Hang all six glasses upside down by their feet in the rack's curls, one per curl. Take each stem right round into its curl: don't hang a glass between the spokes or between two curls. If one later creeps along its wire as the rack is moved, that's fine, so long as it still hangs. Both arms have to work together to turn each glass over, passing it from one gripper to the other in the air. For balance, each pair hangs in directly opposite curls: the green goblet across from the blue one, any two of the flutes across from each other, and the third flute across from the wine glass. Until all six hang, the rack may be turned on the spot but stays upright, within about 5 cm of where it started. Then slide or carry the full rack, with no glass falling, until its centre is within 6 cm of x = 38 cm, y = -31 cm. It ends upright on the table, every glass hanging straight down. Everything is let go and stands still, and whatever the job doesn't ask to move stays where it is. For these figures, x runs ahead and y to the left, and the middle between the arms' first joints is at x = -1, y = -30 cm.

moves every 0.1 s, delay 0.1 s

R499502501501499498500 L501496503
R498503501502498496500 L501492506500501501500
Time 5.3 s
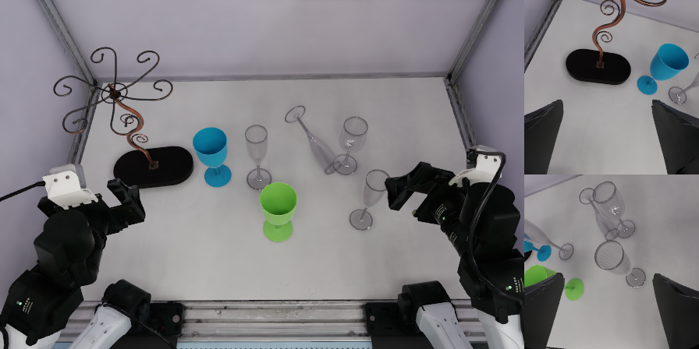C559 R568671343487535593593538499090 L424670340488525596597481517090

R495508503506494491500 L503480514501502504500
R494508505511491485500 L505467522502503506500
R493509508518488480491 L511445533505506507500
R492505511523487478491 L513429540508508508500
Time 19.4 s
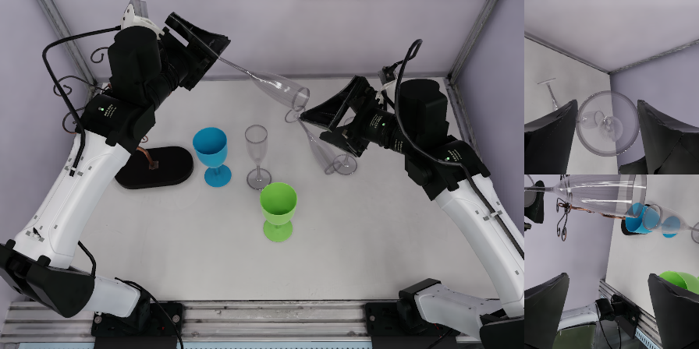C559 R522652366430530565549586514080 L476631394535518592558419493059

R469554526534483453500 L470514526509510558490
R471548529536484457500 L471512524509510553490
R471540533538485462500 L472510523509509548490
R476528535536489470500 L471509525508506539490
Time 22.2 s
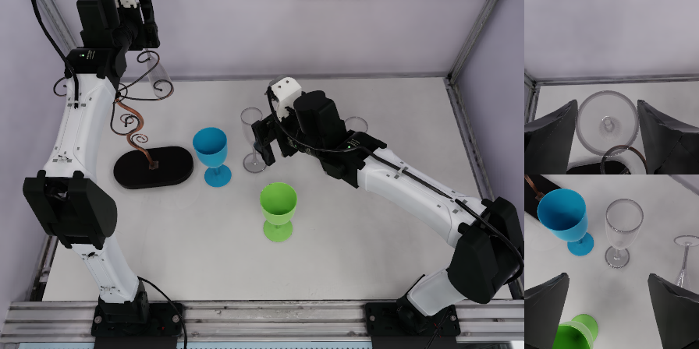C559 R501680382441544567575500566080 L429648433502528596600499498059

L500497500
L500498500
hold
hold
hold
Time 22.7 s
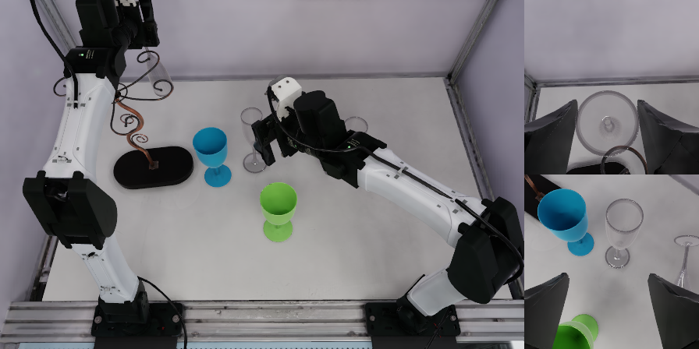C559 R501680382441544567575500566080 L430647433502528596600499498059

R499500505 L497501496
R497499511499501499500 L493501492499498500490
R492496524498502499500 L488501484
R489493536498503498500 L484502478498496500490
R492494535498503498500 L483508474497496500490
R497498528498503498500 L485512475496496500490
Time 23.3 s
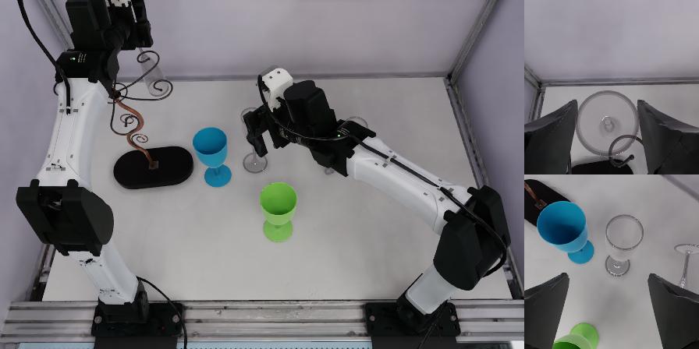C559 R497679388442545568576500565080 L426643428500525597600499500059

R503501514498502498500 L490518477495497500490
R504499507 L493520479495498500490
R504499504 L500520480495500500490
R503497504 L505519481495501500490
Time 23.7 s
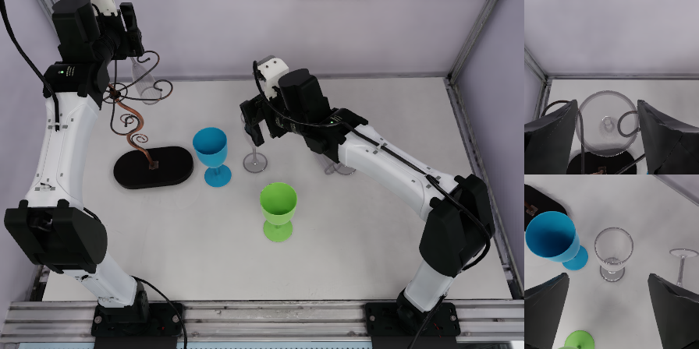C559 R497679393444547568577500564080 L424643420499526597600499502059

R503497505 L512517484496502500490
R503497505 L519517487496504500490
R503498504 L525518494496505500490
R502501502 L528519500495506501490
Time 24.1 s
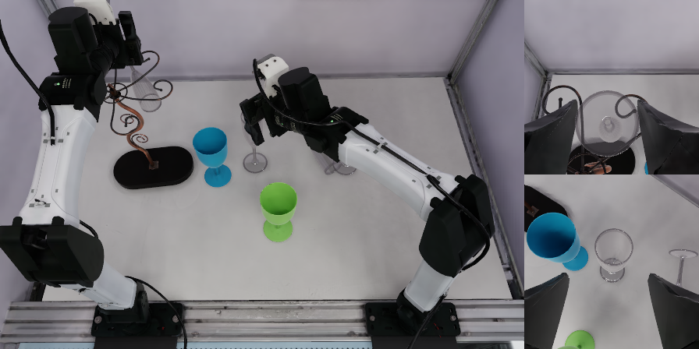C559 R496678393444547568577500564080 L426642414500525597600499500059

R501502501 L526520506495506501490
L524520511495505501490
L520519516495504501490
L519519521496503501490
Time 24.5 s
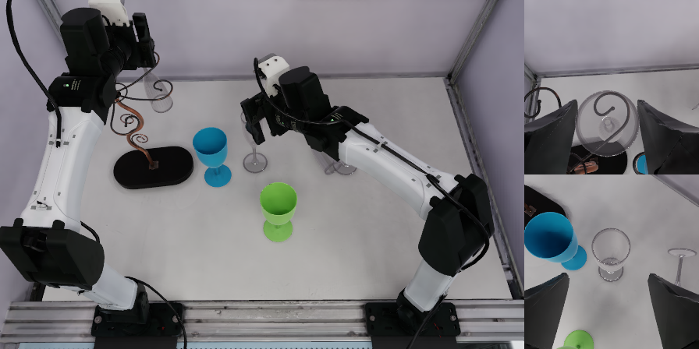C559 R497679393444548568578500563080 L433642414506525597600499494059

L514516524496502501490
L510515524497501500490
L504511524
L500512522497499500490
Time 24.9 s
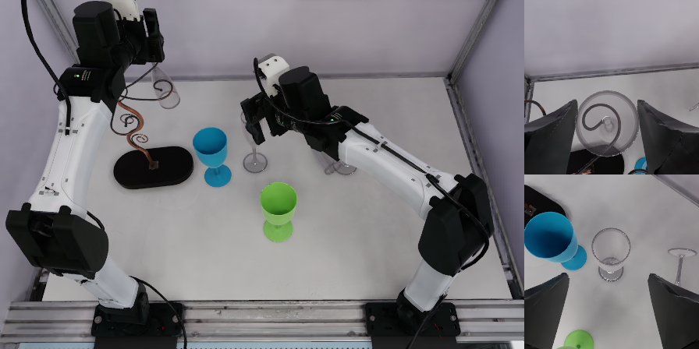C559 R497679394444548568578500563080 L436644419508526596600499492059

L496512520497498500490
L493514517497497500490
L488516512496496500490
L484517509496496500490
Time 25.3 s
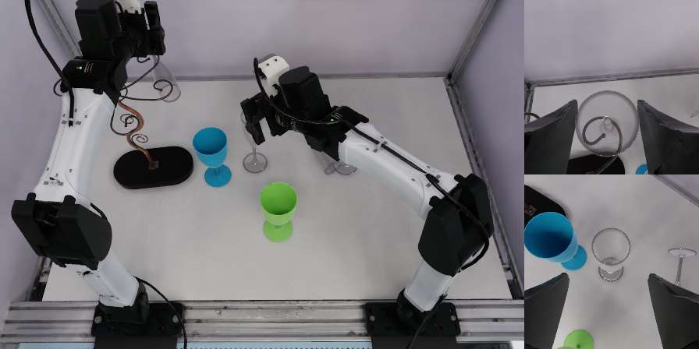C559 R497679394444548568578500563080 L436643423507525596600499493059

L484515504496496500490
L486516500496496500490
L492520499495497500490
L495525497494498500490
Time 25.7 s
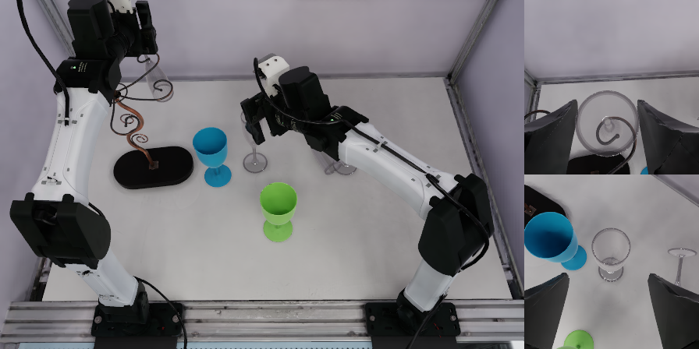C559 R497679394444548568578500563080 L431643423504525597600499496059

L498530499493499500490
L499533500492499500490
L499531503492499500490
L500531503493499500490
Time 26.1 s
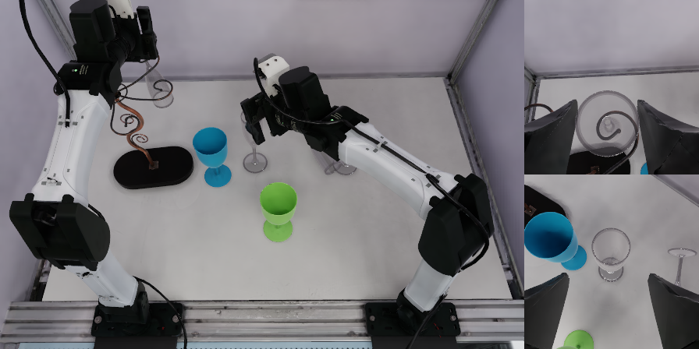C559 R497679394444548568578500563080 L431646422504528596600499496059

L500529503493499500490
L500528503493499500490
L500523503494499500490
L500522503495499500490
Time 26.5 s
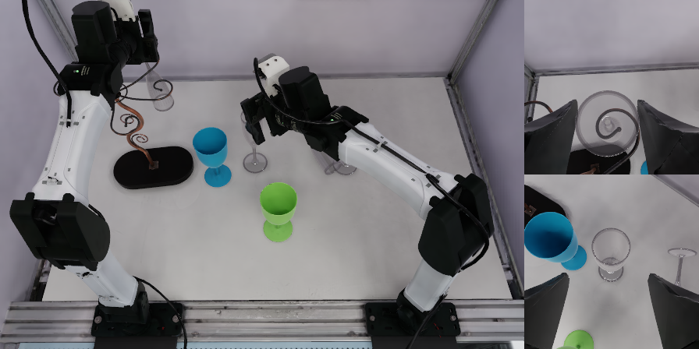C559 R497679394444548568578500563080 L431648422504530595600499496059

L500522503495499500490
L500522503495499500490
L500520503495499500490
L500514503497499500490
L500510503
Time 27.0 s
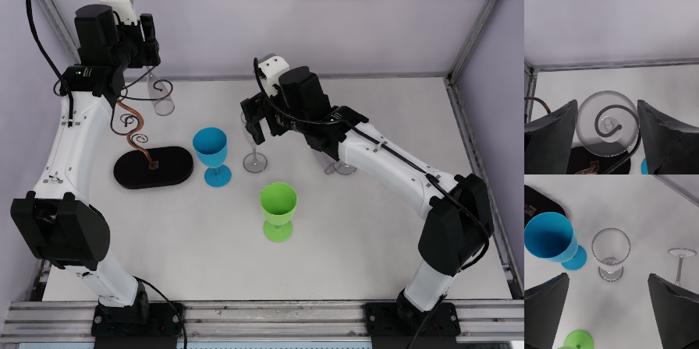C559 R497679394444548568578500563080 L431651422504532595600499496059

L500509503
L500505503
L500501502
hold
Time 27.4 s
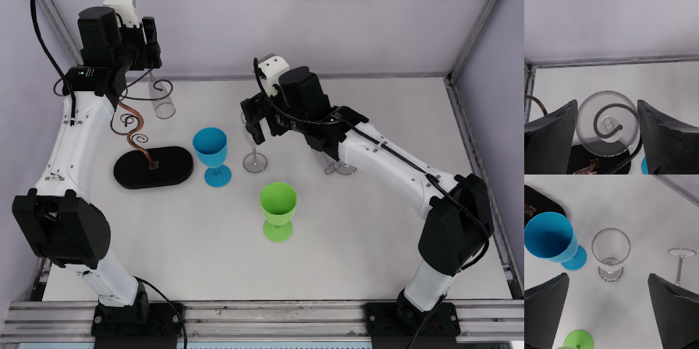C559 R497679394444548568577500563080 L431654423504534594600499496059

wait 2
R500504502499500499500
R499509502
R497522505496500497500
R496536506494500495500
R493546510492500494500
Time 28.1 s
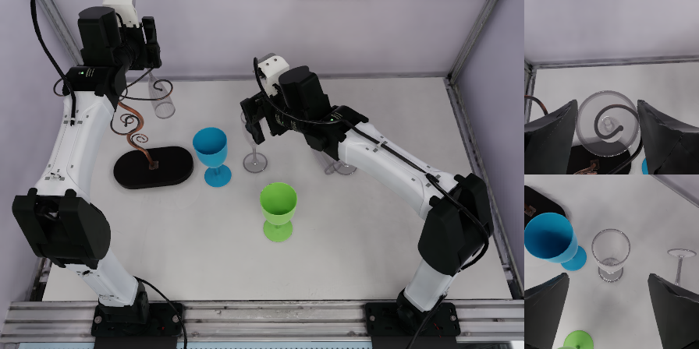C559 R497680394445548568577500563080 L431654423503534594600499497059

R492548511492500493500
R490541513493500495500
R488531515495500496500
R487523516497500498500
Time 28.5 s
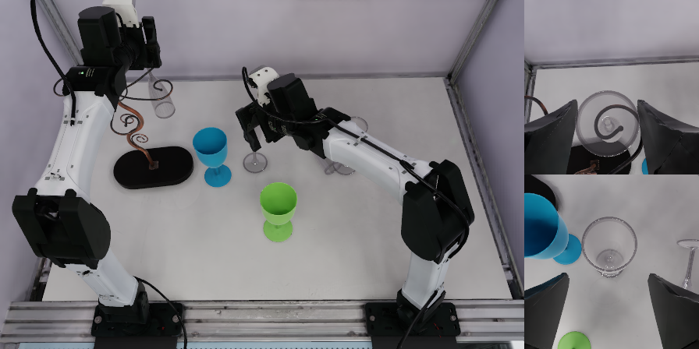C559 R495693397448557564578500563080 L431654423503534594600499497059

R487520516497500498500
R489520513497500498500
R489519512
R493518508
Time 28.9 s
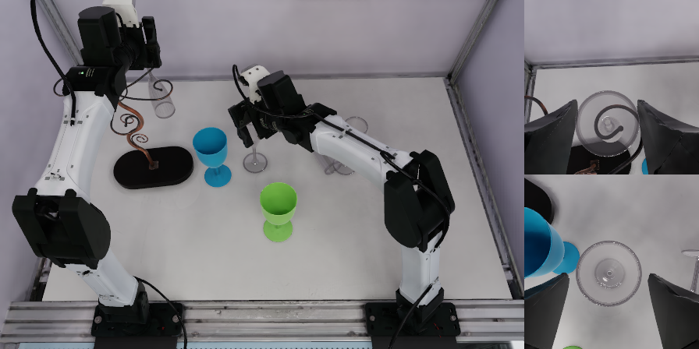C559 R490697402449558563578500563080 L431654423503534594600499497059

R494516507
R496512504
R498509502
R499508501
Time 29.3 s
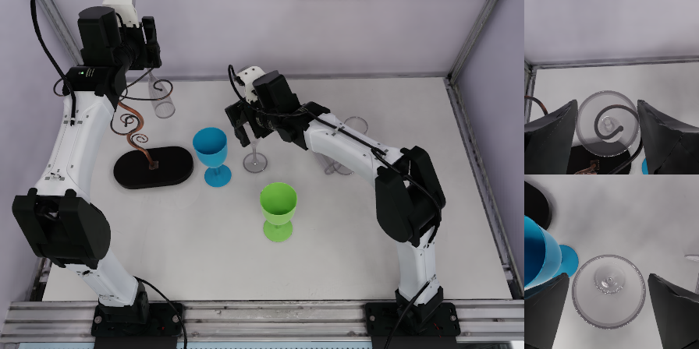C559 R489700404449559563578500563080 L431654423503534594600499497059

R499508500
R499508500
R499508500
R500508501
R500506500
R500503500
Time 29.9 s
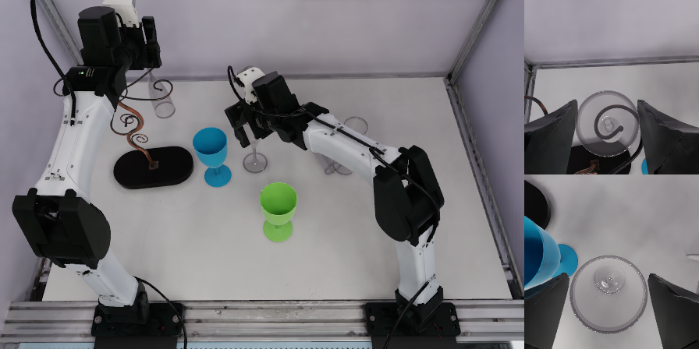C559 R489701404450560562578500563080 L431654423503534594600499497059

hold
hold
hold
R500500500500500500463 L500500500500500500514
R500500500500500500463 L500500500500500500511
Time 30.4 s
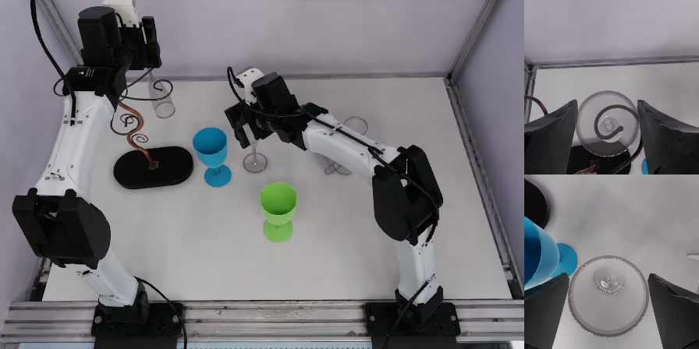C559 R489702404450560562578500563075 L431654423503534594600499497059

R500500500500500500474 L500499500500500500509
R500500500500500500491
R500500500500500500491
R500500500500500500491
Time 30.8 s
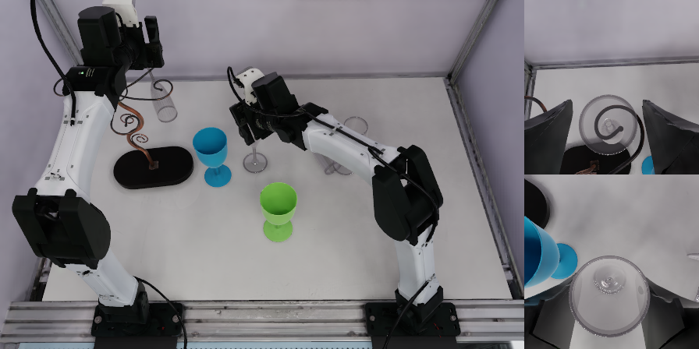C559 R489702404450560562578500563053 L431654423503534594600499497070

hold
hold
L500495498
L500490497
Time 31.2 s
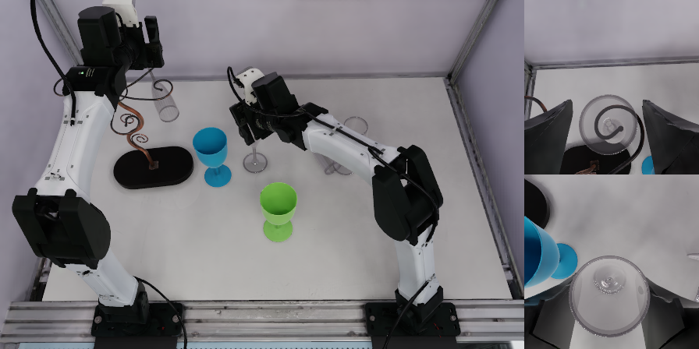C559 R489702404450560562578500563053 L431654423503534594600499497070

R500494500 L501477494
R500489500 L502464490500500498500
R505473499498502503490 L510462484499500492500
R510460498496503505490 L518470478497500487500
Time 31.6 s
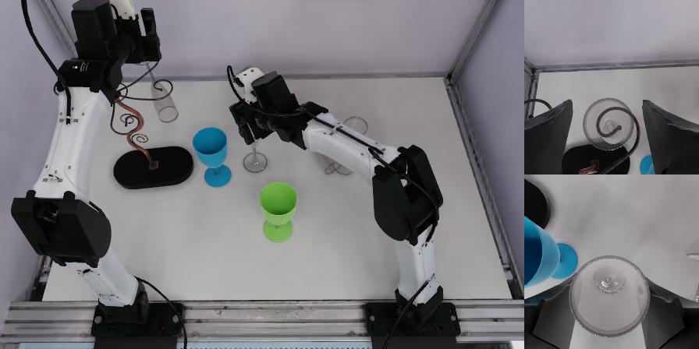C559 R489700404450560562578500563053 L431646422503532595600498497070

R527447493490509514490 L534483468493500476521
R542438487484514522490 L548487460492500466521
R560433479479520533490 L557484450493499456515
R568425475477523541490 L562477443495498449500
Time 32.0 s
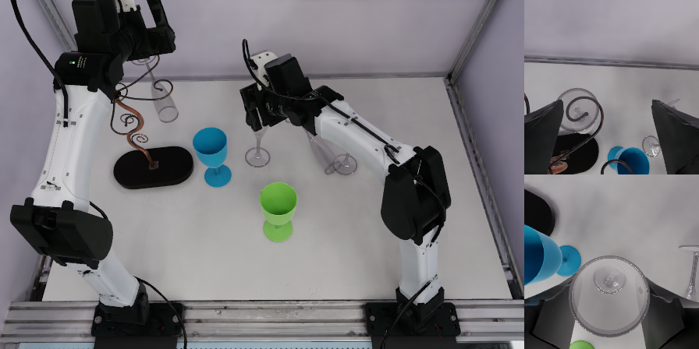C559 R496690406449561561582514555053 L441641415510534593597477498089

R570427470478524547490 L561481441495498444500
R566436468478523550490 L561484447496498442500
R561446468479521552490 L558488455497497441500
R556446472483520555490 L557488461498497441500
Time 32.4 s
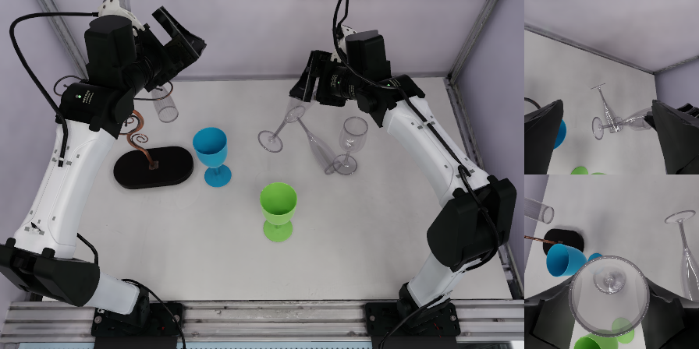C559 R523669401445549568580555524053 L462638397527530592574433500090

R550441473489519556490 L550484467499496444500
R545434473494519556490 L543479471501495447500
R527431470499517552490 L532476478502494455500
R512431469502515548490 L524477483503494461500
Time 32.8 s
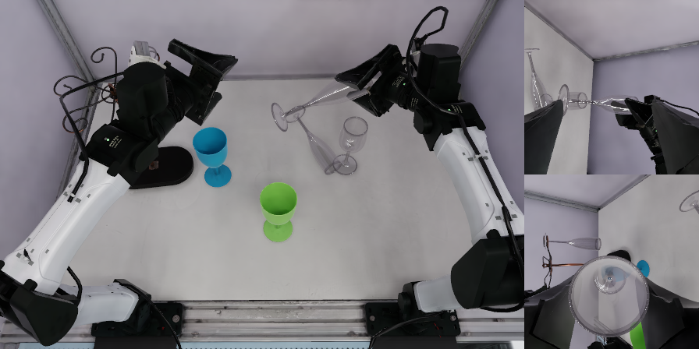C559 R542656395446531578547588498053 L481639384539519590534406505090

R494441470503511540490 L512479491503494470500
R486450474502510533490 L504483495503494478500
R484465482502508524490 L498485499503495486500
R488477489501507517490 L496488499503496491500
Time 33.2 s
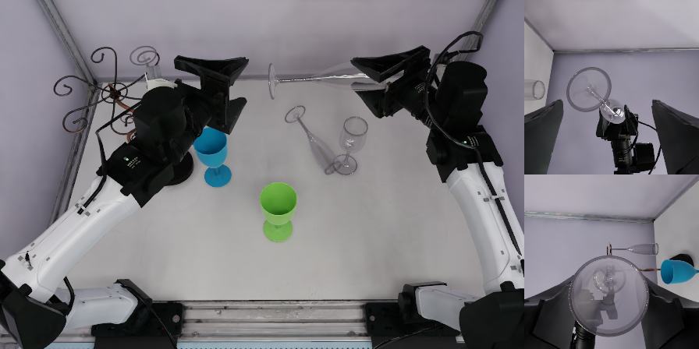C559 R541639386447509584513599497053 L488636380540508591508400505090

R498490497500507511490 L496491500502497495500
R502496501499506507490 L497495499502498498500
R503498501500505505490 L498498499
R501498499501503504490 L498499499
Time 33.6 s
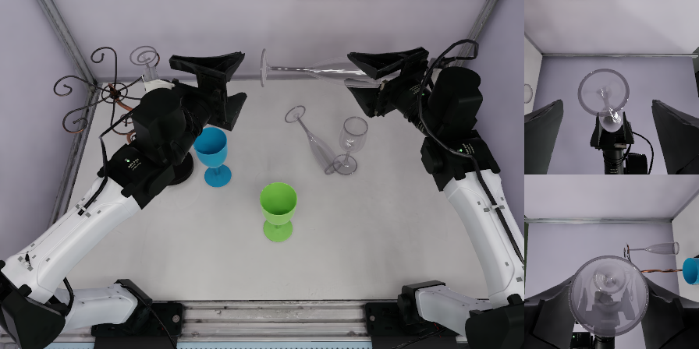C559 R538635384450505587504600496053 L487634380537504593502400503090

R500498498501502503490 L498499499
R499498498501501503490
R499497498502501502490
R500496498
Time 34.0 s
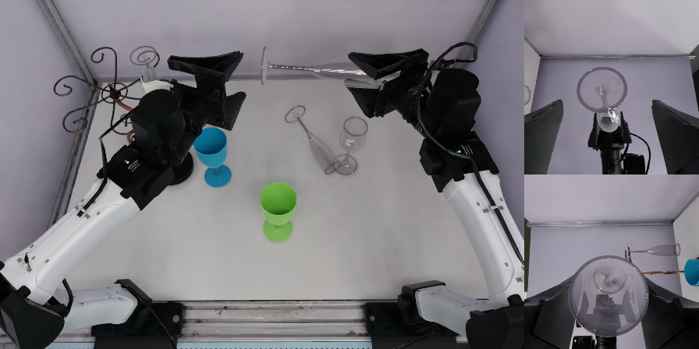C559 R539636385452505587502600495053 L487633380537503593502400502090

R501497498
R501498499
hold
hold
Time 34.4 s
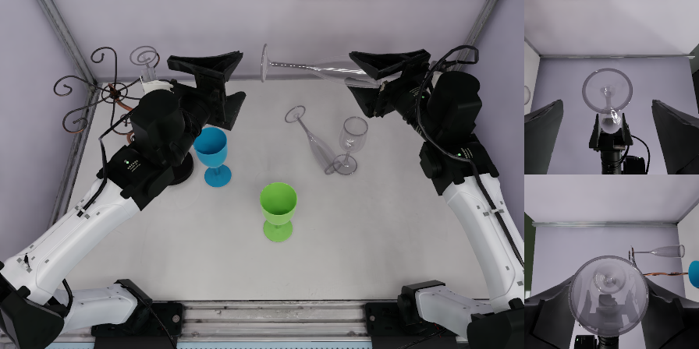C559 R539634384452502588500600498053 L487633380537503593501400502090

R500502501
R500502501
R500502501
R500502501
R500502501
R500502501
R500502501
R500502501
R500502501
R500502501
R500502501
R500502501
hold
R495502498499498500490
R491501496499497500490
R482501491499494500490
R473501486499491500490
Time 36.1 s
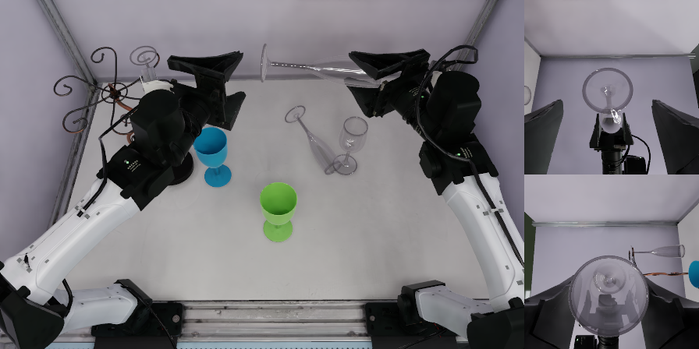C559 R538634384452502587500600498053 L487633380537503593502400502090

R470501484499490500490
R471501485499490500490
R479501488499493500490
R484501491499495500490
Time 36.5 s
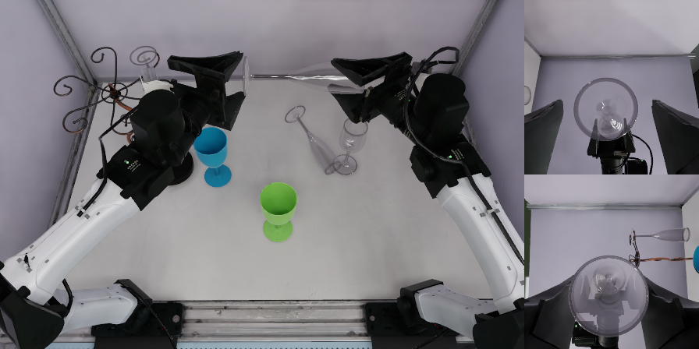C559 R530634380443502582501600498053 L487633380537503593502400502090

R491500494500497500490
R495500496
R497500498
R497500498
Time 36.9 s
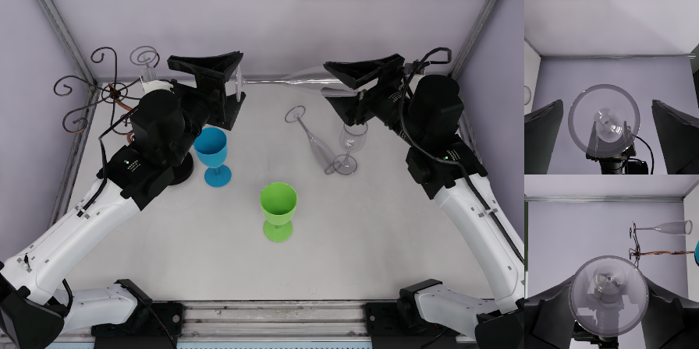C559 R527635378441502581501600498053 L487633380537503593502400502090

R497500498
R498500498
hold
hold
hold
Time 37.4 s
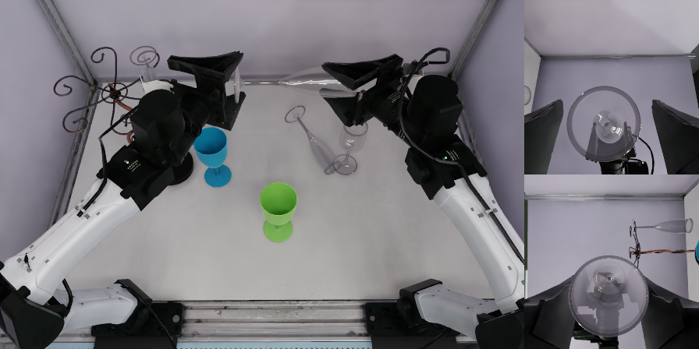C559 R526635378440502580501600498053 L487633380537503593502400502090

L500502500500500500469
L500504500500500500469
L500503500500500500478
L500500499500500499491
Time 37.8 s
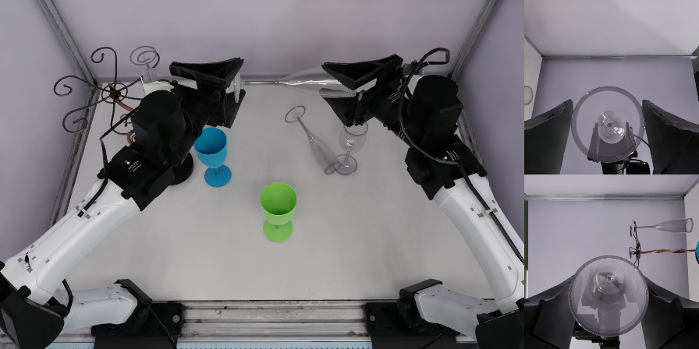C559 R526635378440502580501600497053 L487634380537503593502400503069

R500500500500500500538 L500500499500500499491
R500500500500500500538 L500500500500500500491
R500500500500500500531
L500494499
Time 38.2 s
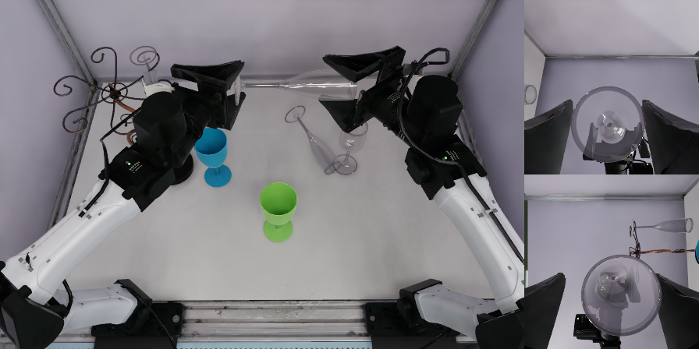C559 R526635378440502580501600497089 L487636380537505593503400504069

L500492499
L500492499502500498490
L500492499
L500492499
L499492499
R504500495 L499493500
R507500490 L499493500
R518500476 L499493500
R527502465 L499494500
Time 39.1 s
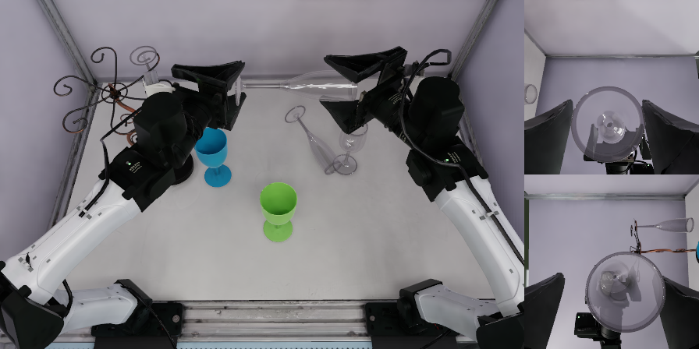C559 R527634376440501580500600499089 L487636380537505593503400504069

R529508458498498497500 L497496499501501502490
R526514457497496494500 L494497498501501505490
R511528464496492486500 L487500495501502515490
R500543473495489478500 L479502492501503524490
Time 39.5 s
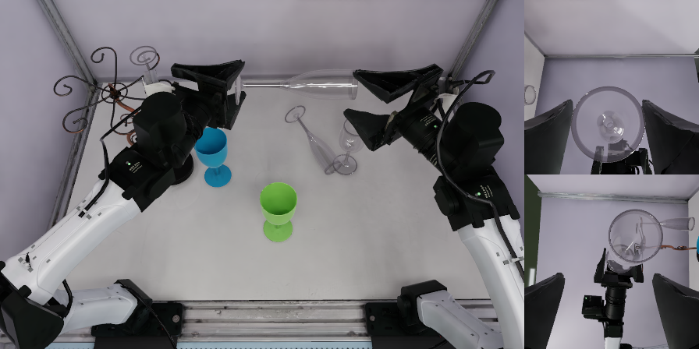C559 R537630363443497582500600504089 L487635380537504593505400503069

R487559479498485467500 L468507489501505538490
R481570482502483459500 L462513486502507548490
R477576480509481454500 L459522484502509557490
R476580477514479451500 L458530482502510562490
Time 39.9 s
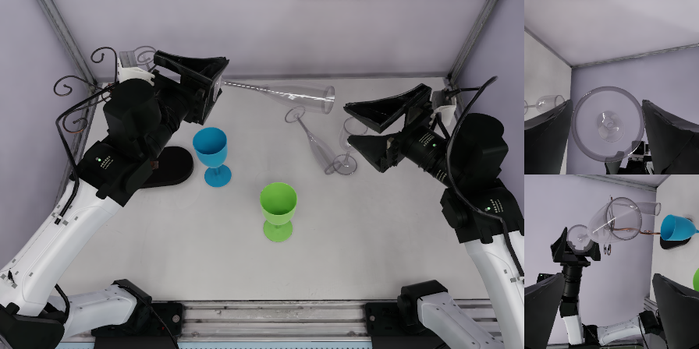C559 R535642355435511575526596508089 L476631378535509593533406497069

R479582479521479451500 L458535481503511564490
R483579481527481452500 L457536480504511565490
R485574483534481456500 L457534480506511563490
R486568485540480459500 L458529481508511560490
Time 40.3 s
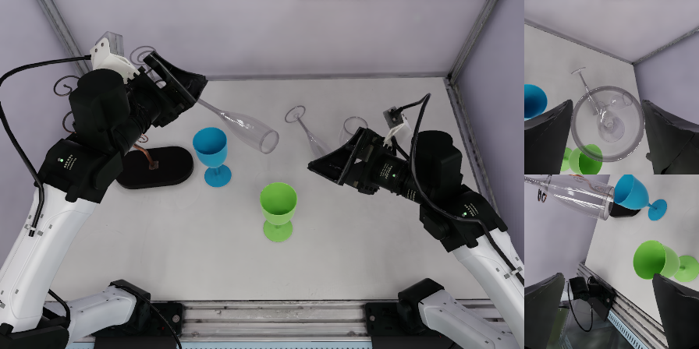C559 R526666347427530561558574533089 L463635374532522592577438488069

R486557493543482465500 L460524483508510553490
R484547501545483470500 L461521486507508546490
R482531511541487476500 L457521487504502537490
R481520518537491481500 L453525488500496529490
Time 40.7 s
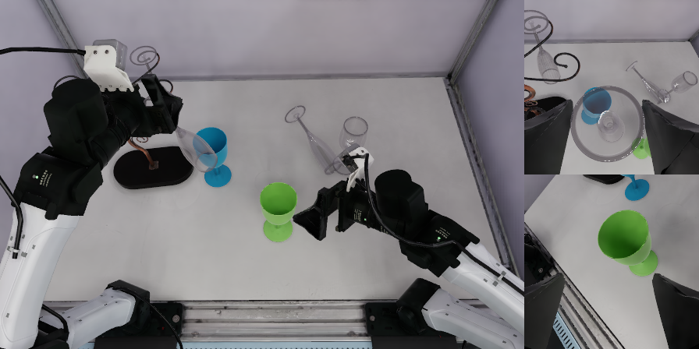C559 R520687340424536554565535568089 L450637369526524594596480479069

R484507522529496486500 L441530487495487520490
R486502522523499490500 L432532487492480512490
R493497517516501494500 L427533490491475507490
R497496512510501497500 L428534493490474503490
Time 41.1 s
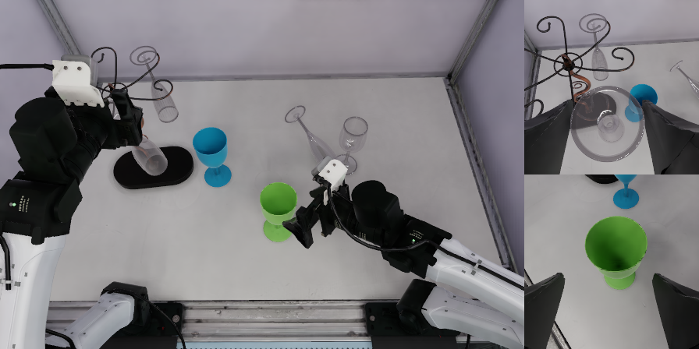C559 R515692344425534557562508578089 L430638365505522597600497496069

R500496508507501499500 L439534498491478501490
R500499505504501499500 L447532501492481500490
R500500504503500498500 L465531508494488500490
R501502503 L478524513499494500490
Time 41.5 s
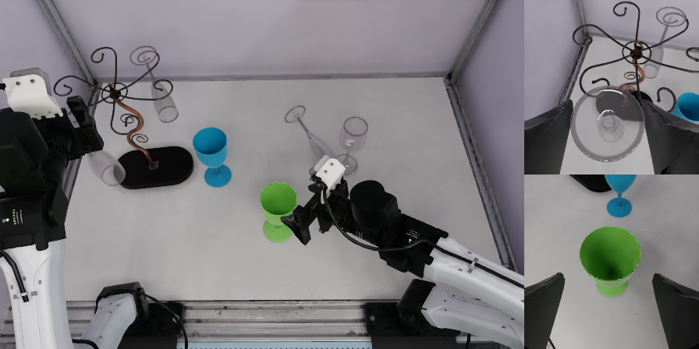C559 R515690345425531559563503578089 L411642361479524595597498522069

R500503502 L493518516503500501490
R500502502 L500515517504503502490
R500502501 L503511513503503501490
L503507510501503501490
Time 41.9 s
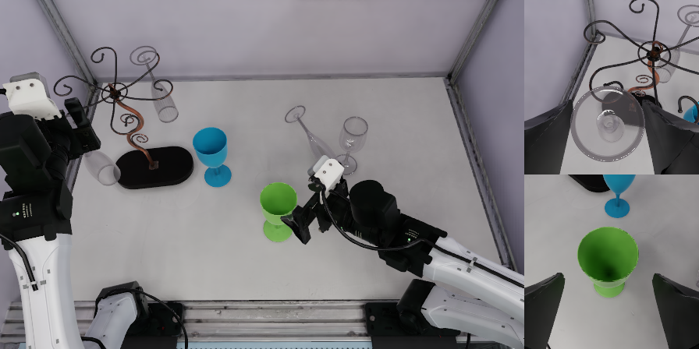C559 R515691346426531559562500578089 L406648365473523593596498528069

L502505506
L502508504
L502511504498502500490
L502512504497502500490
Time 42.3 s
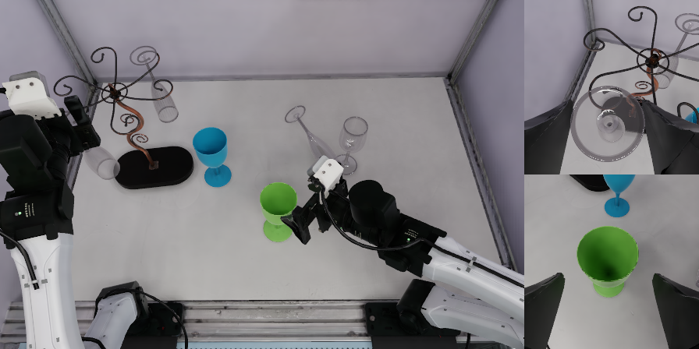C559 R515691346426531559562500578089 L405647366473520594596498528069

L502511503497502500490
L502508502497502500490
L501505501
L501504500
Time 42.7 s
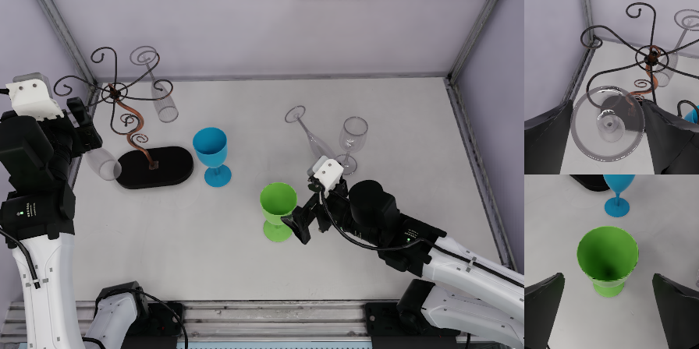C559 R515691346426531559562500578089 L406648367474521594596498527069

L500503500
L500503499
L499503499
L500503499
L500502499
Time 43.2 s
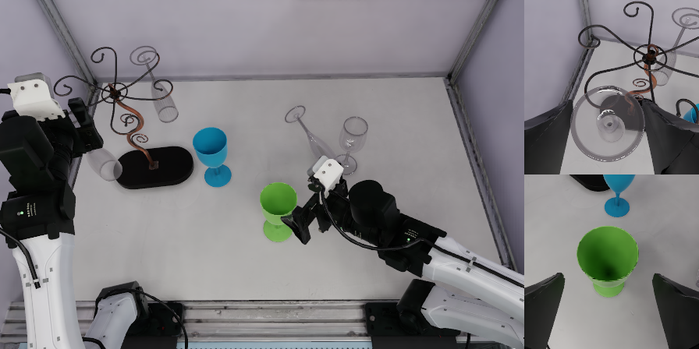C559 R515691346426531559562500578089 L406648367475521595597499526069

hold
hold
hold
hold
hold
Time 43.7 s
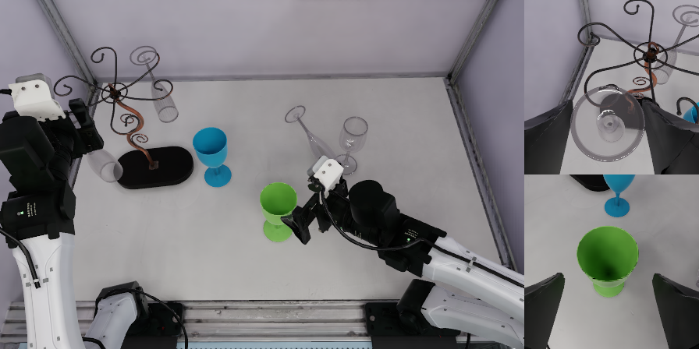C559 R515691346426531559562500578089 L406649367475522594597499526069

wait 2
R499506501498500499500 L503499505500501500490
R498512502497500497500 L506498510499503500490
R494525504494500493500 L509497517499504500490
R490535505491500490500 L511495524498505500490
R487537508490500489500 L510490526499505500490
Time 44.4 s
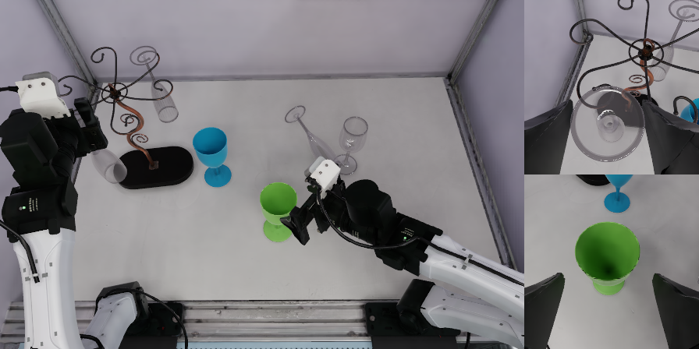C559 R514695346427536558562500578089 L409652369479525594597499522069

R485534510491500489500 L507484526501504500490
R482520513493500492500 L502482524501502500490
R478504516496500496500 L500482523
R476495518498500499500 L495480521503499501490
